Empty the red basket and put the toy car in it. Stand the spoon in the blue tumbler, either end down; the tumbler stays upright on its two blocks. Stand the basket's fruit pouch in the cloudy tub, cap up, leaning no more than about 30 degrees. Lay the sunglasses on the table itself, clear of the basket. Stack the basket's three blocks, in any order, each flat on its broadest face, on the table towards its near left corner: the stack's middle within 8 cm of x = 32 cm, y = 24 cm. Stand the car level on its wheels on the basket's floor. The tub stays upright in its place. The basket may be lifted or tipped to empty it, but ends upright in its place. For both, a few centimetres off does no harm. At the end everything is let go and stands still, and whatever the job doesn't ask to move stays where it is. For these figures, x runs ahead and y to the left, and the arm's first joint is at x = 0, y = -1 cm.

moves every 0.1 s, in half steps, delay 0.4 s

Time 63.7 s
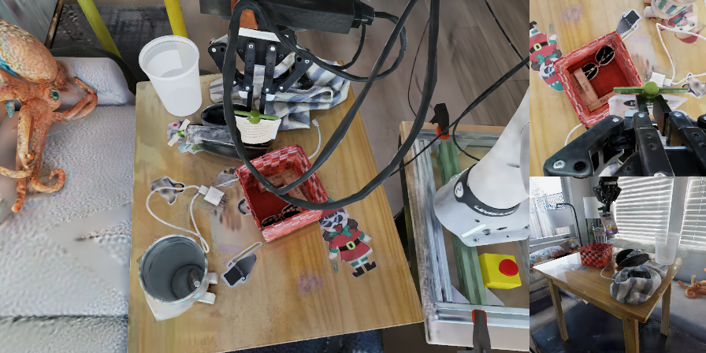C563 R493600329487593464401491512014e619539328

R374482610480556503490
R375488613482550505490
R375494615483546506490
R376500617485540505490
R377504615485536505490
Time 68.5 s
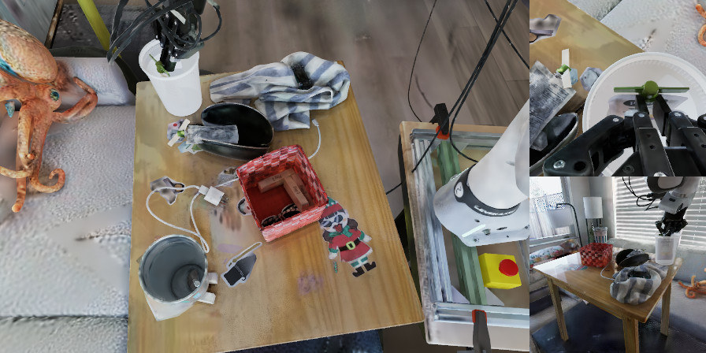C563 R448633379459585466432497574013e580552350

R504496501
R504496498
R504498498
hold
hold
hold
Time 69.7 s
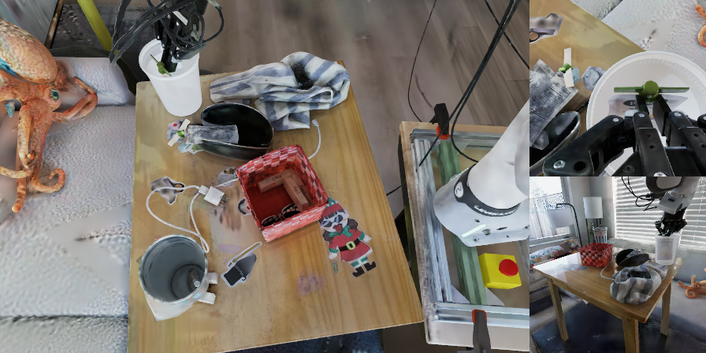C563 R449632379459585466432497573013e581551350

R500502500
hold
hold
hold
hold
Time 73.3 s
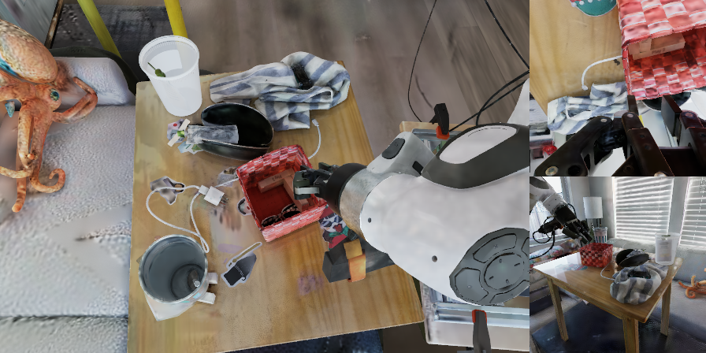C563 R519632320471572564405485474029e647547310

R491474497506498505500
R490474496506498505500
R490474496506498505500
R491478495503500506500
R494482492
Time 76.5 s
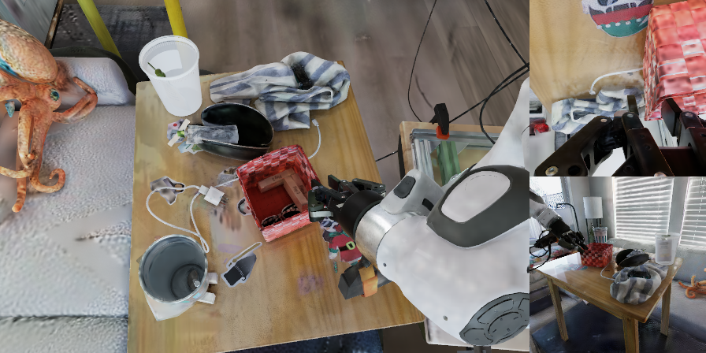C563 R523642320469564570406488469029e645546310

R493502502500498503470
R494500503501498501470
R497498503501500501473
R500498503501500501482
R501498501501500501491
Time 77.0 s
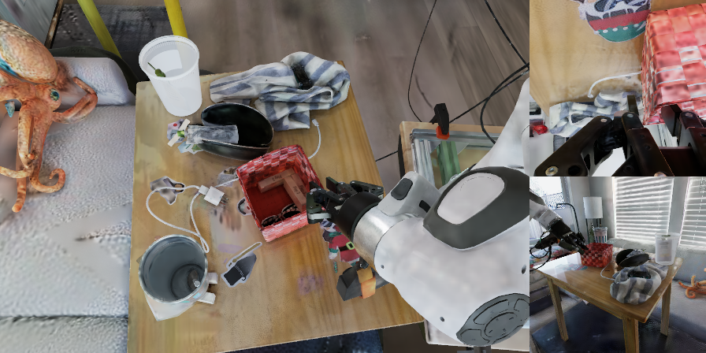C563 R522643319468564570406487468028e644546309

hold
hold
hold
hold
hold
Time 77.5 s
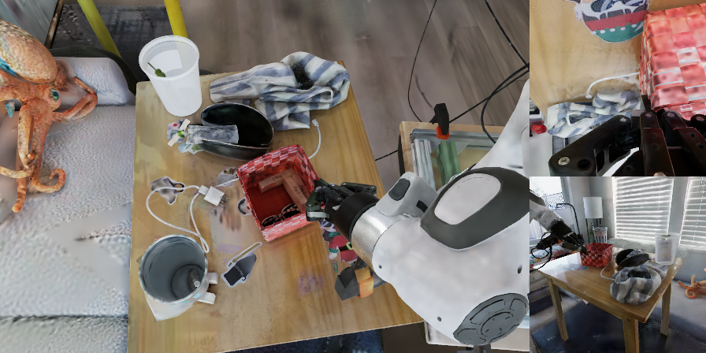C563 R522643320467564570406487468003e644546309

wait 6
R499480499489500498496
R499462499476502496496
R500458494459506497496
R502462486446508499496
R505470477439508503496
R506478476438508505496
R511486477438508505496
R514492480435506505496
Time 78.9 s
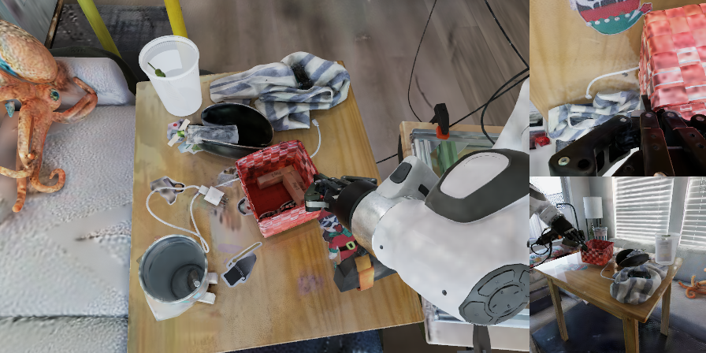C563 R521639320468570564406483472003e648547311

R515498481435504505496
R515502481434502506496
R518508481434498506496
R519512482434496506496
R522516482434494506496
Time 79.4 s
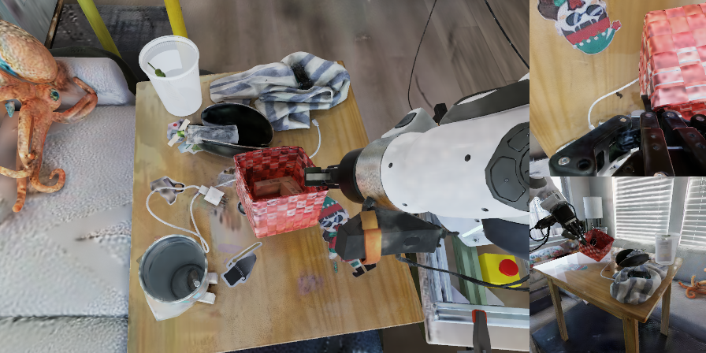C563 R520634318467587536406470488003e655548319

R525516482434492506496
R535518481434488506496
R542518479435484508496
R556520479434478509496
R567518475435474510496
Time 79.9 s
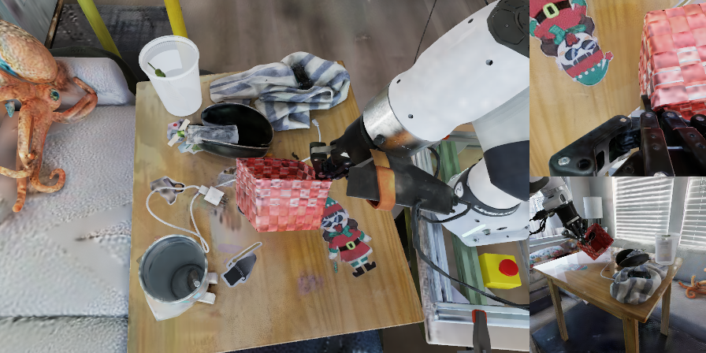C563 R521634317462592502408462502003e662551331

R577516474435472510496
R584514469434470512496
R593510472435470510496e512506272
R593506486437472509496e458476218
R596502497435474505496e418458255
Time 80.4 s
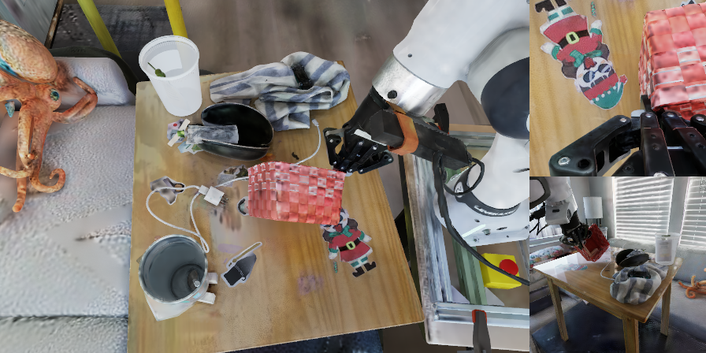C563 R527637318459584466409459508003e670558342

R596496497429474505496e395444343
R576490498426478499496
R555490494428480495496
R528490491426480488496
R508492500427480484496
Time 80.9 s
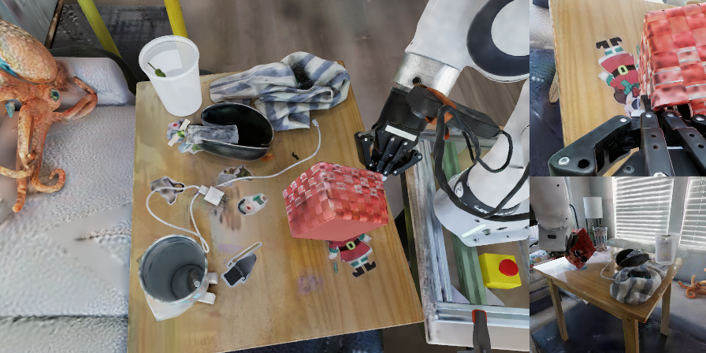C563 R545641315466567434408461507003e673560319

R494490492439480481496
R482490481447482480496
R478482462464488483496
R476472450474494487496
R480452443488498486496
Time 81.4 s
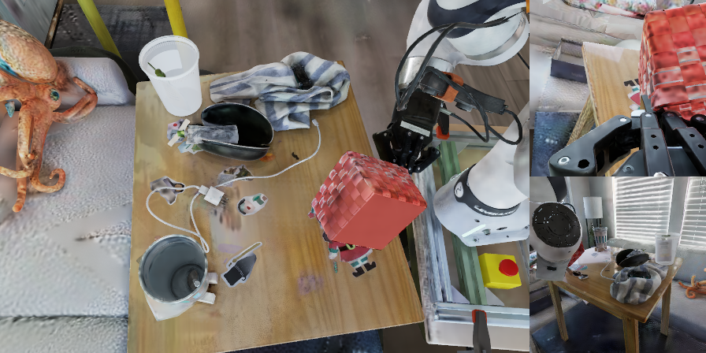C563 R555641314475538411407466512003e655549317

R484436438498502484496
R480422443514502483496
R474416448526500481496e612552422
R462428473541496483496e577538438
R450444497549490486496
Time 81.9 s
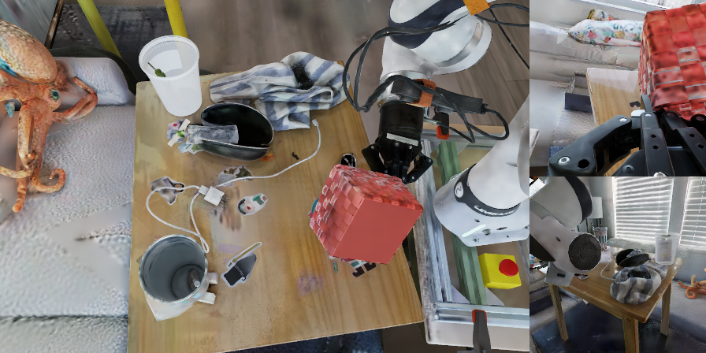C563 R553641308484527405403478510003e641542327

R441460519552486489496
R439474533552482486496
R436482539550478484496
R433486539552476483496
R430488539550476482496
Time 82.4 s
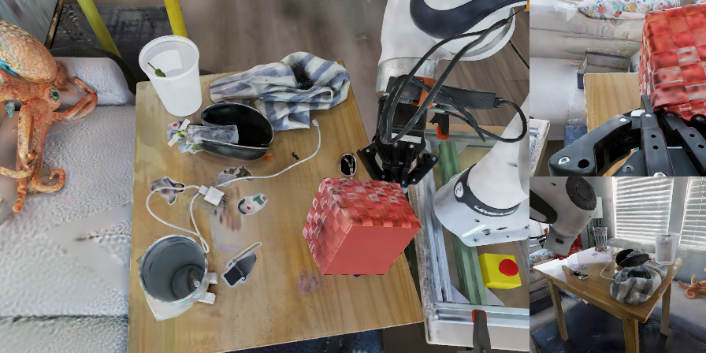C563 R548631303490549413401485503003e653547318

R427488536550476482496
R430490533545476482496
R434490529541478483496
R451494517525486485496
R466496507512492490496
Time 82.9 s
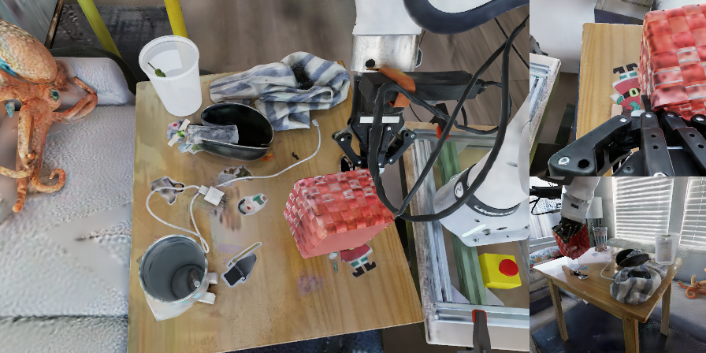C563 R539628312502578437401491487003e647545316

R480500501503496491496
R489500498498498493496
R493500496498500493496
R493500496497500494496
R494500495497500494496
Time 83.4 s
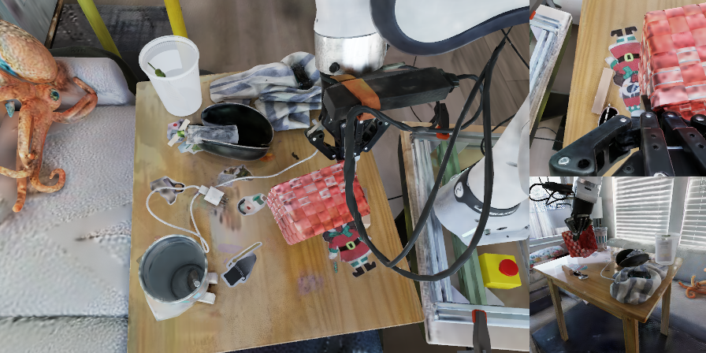C563 R531627317511590457403501476003e637542318

R497500494497498494496
R500498497
R503496497
R506494500
R506494500
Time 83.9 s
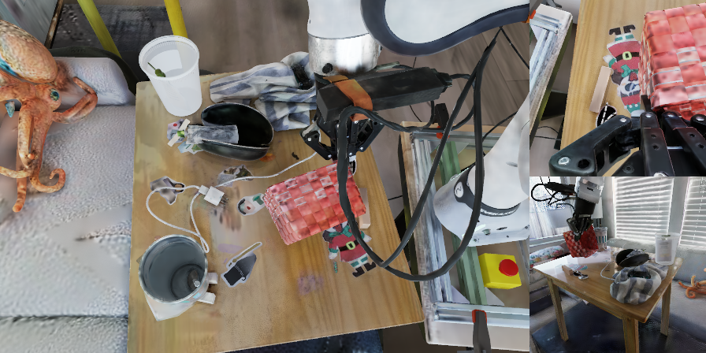C563 R529627317512589457403502476003e635541319

R507496501
R506498500
hold
hold
hold
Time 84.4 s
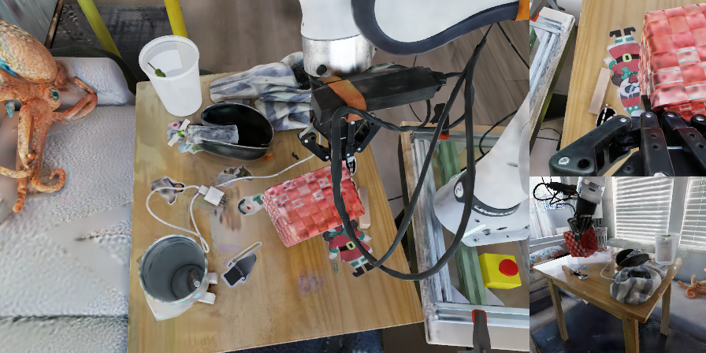C563 R529627316515589456403504475003e633541321

R505508477494508500496
R507514455489516498496
R513526419477528495496
R515534393469538495496
R517538395463544495496
R517540406459546497496
R516538427458544498496
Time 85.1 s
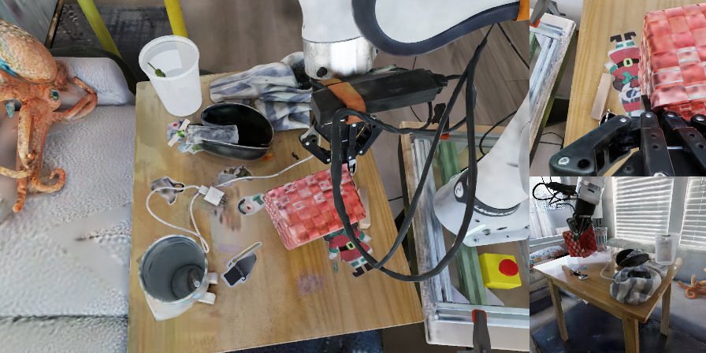C563 R530627313515587453403505478003e634541321

R514534442453544500496
R512528459450540500496
R509526473448536503496
R504526490445528506496
R500526500442522506496
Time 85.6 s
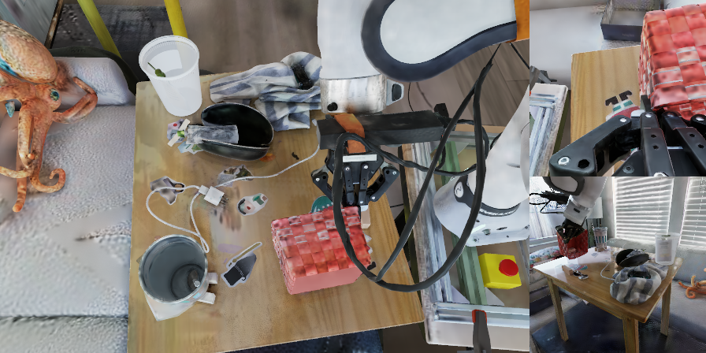C563 R533632295508572431400509497003e638542320

R497524509438514505496
R492524517436510503496
R486524509439508503496
R480524498445508503496
R477518481462508503496
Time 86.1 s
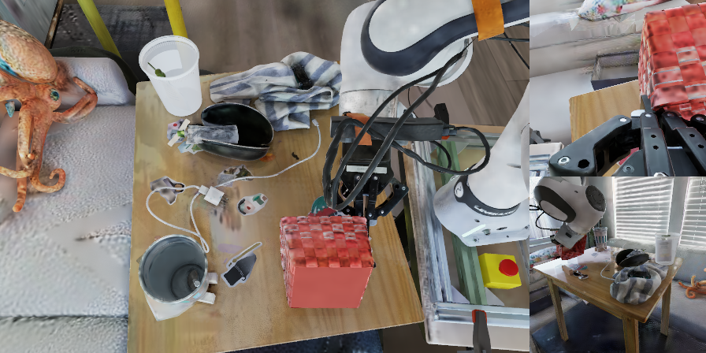C563 R537635291496546411401512510003e636541324

R475510468476506502496
R475496460490506502496
R479484453
R483474448503504503496
R487468447507504501496
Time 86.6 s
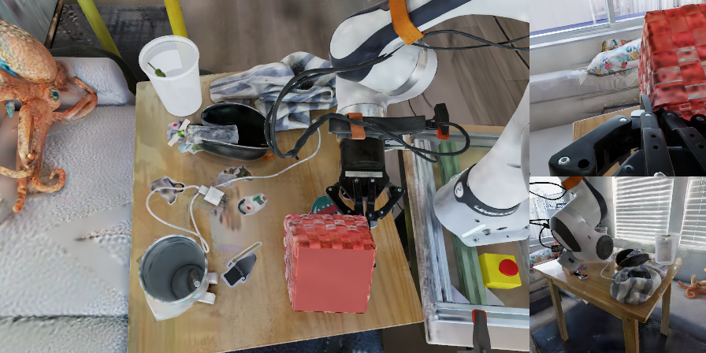C563 R538638290494515401401515508003e619539332

R489466451510506501496
R489466456514508500496
R491480472513510501496
R492492485511512500496
R493504496508512500496
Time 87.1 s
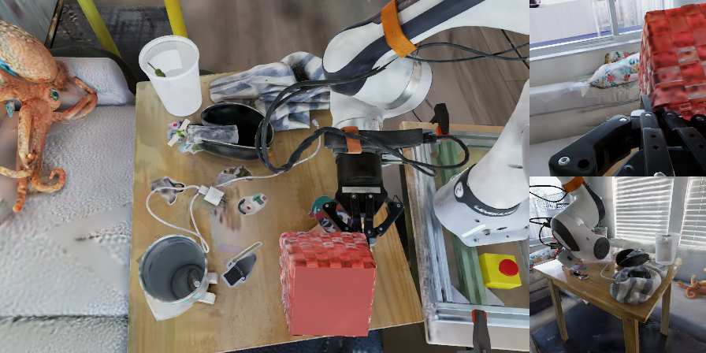C563 R536635281496511401401514505003e618539332

R493512502506512497496
R493516502504512498496
R490516502504512498496
R494512500504510498496
R497506500503506500496
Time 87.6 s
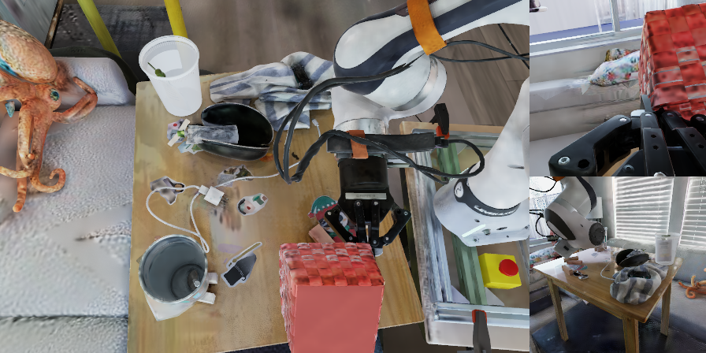C563 R536629277497515401401513505003e626539329

hold
hold
R499498504
hold
hold
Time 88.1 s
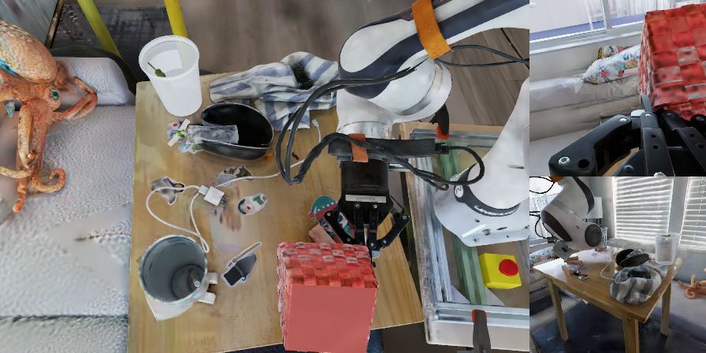C563 R535631276493517402401514510003e627539328

hold
hold
hold
R493498516517494500496
R488494533534490502496
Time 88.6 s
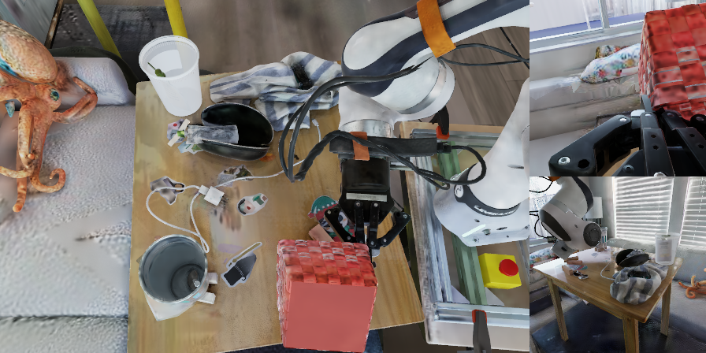C563 R535631277491517402401513511003e629540327

R480488553555484503496
R475480564567482505496
R474474569574482506496
R474476572575482508496
R474480572577482506496
R474484574574482506496
R473486576574480506496
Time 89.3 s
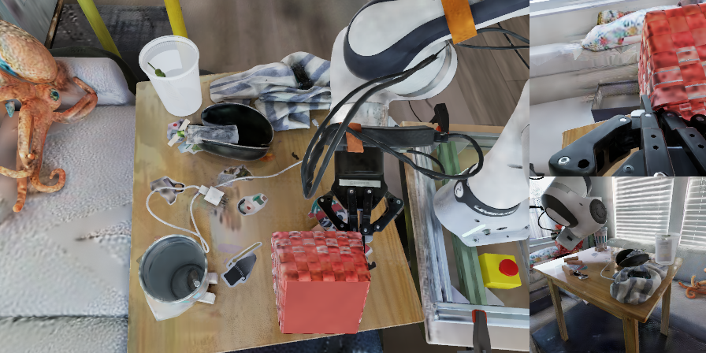C563 R532631284498539408401511507003e633540325

R471490577572480508496
R473492579571480512496
R473496579571480515496
R477498580570478516496
R480498580570478519496
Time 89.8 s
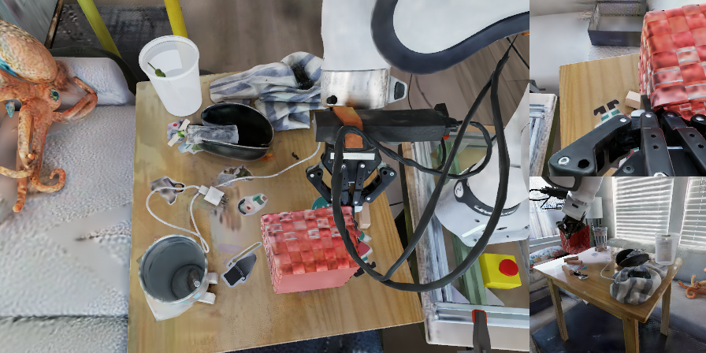C563 R529627296504576435400505500003e640543319

R480496580570478519496
R481496581570478519496
R484498575571478521496
R486504570570480522496
R492514555570482522496
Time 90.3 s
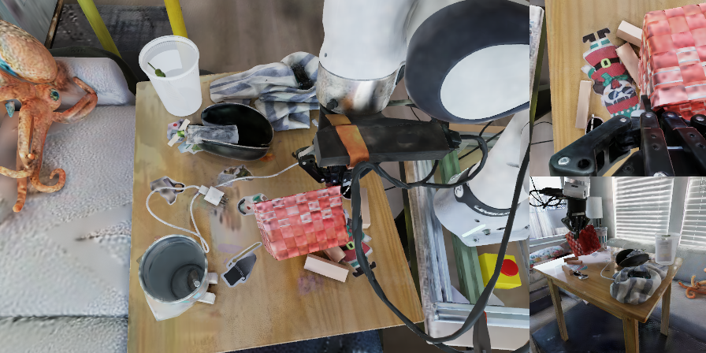C563 R525628309501597474401498489003e643544314

R496520543571486523496
R498526528573490525496
R500528517574492526496
R502528510573492528496
R502526507574494529496
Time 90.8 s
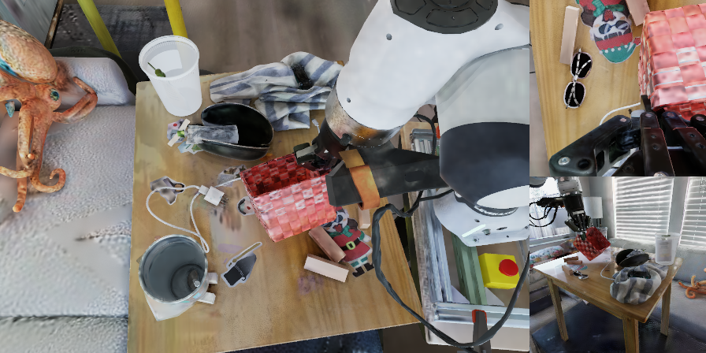C563 R522629319489598516403492478003e649549306

R499526507566494526496
R496528507560494524496
R493522507543494516496
R490518507527494509496
R487502505513492504496e497506489
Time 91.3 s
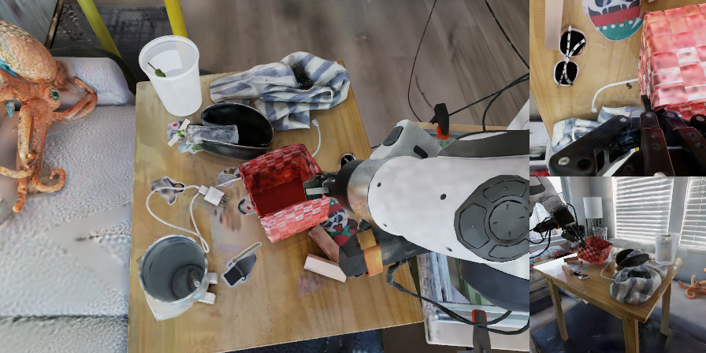C563 R522637319474580554405488472003e656559293

R486496500506492500496e493492502
R487494496503492497496
R487496493501492496496
R487496493501492496496
R488496492501492496496
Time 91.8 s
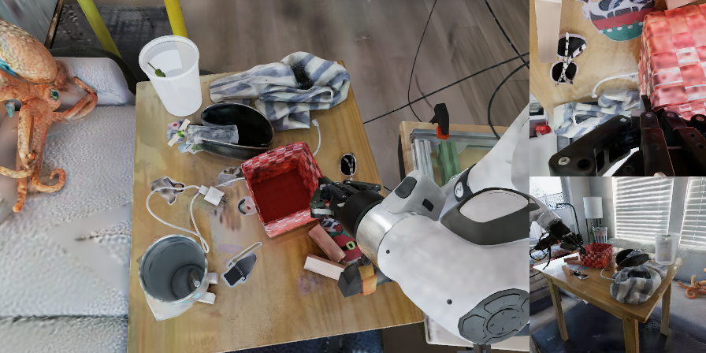C563 R523643321468563570406485470003e659568283

R488498492501492496496
R491498492498494496496
R496500493
R497498494
R500498494
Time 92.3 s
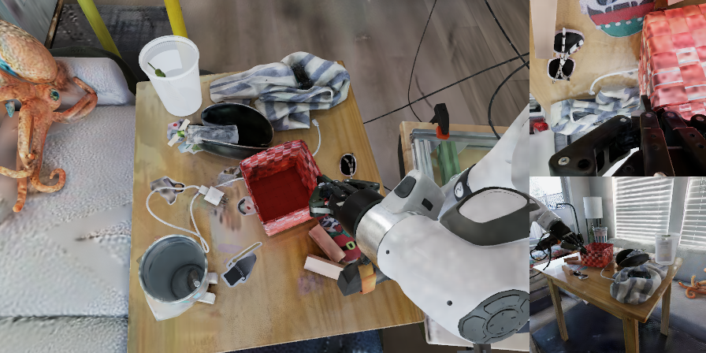C563 R523642321467562571406486468003e659568283

R500498494
R503498497
R504498498
R503498500
R504498501
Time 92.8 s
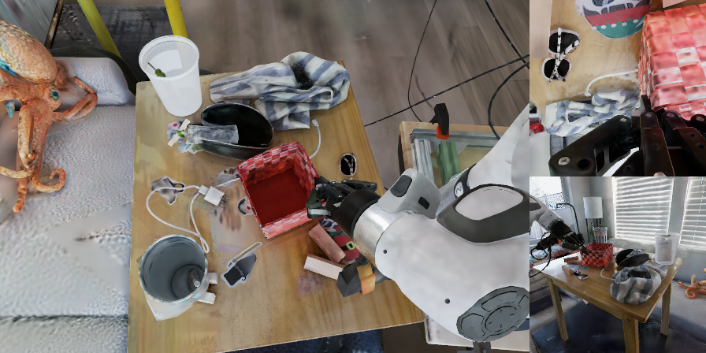C563 R521643321466563569407487467003e658566284

R504498501
R504498501
R503498503
R503498503
R504498504
R504498504501502501528
R503498503501502501528
R503498503501502501527
R503498503501502501518
R501500501500502500510
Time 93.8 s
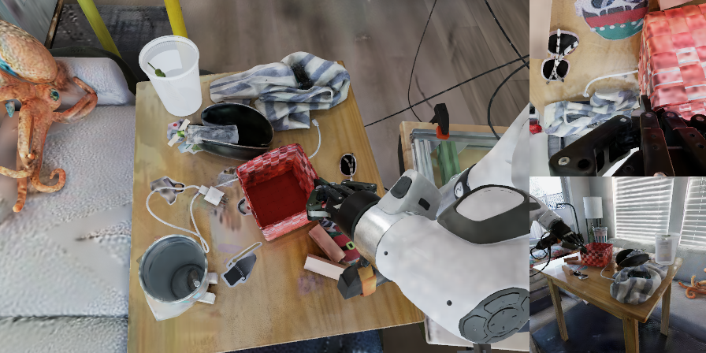C563 R521643320466564569407487466004e658566285

hold
hold
hold
hold
hold
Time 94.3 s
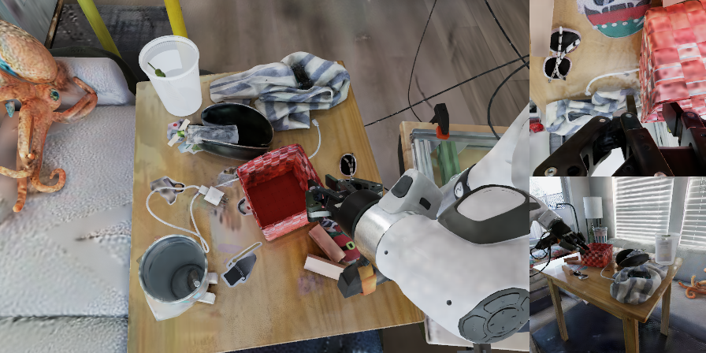C563 R522642320466563570407487467031e658566284

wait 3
R501480496
R503458491
R507434481489504495505
R510418471479506491505
R513432463463512481513
R512454459450516475509
R510480457440518471516
R506498456434518468509
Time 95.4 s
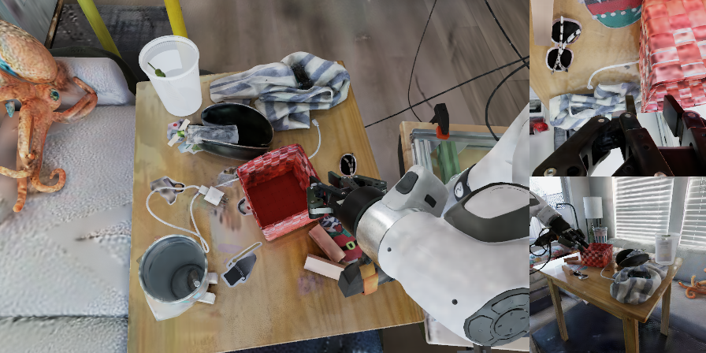C563 R522637320468564570406487470035e659566286

R504506452430518470516
R504510446427518472509
R507510440427516478516
R509510435427516484509
R514510433428516489517
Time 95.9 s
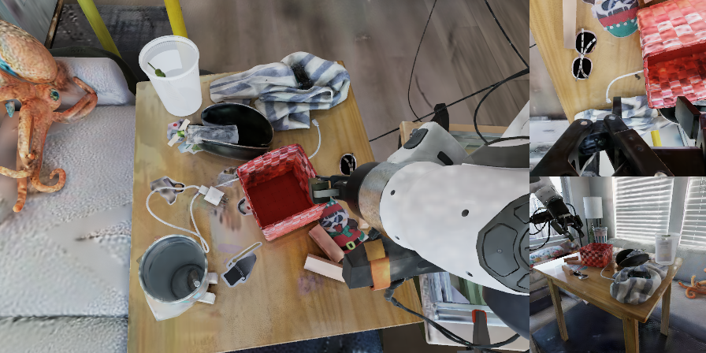C563 R526628314484585550402490485056e656559292

R515510432428516492509
R515510440435514493514
R517514450440514496506
R513516468460510496505
R509514484477506498500
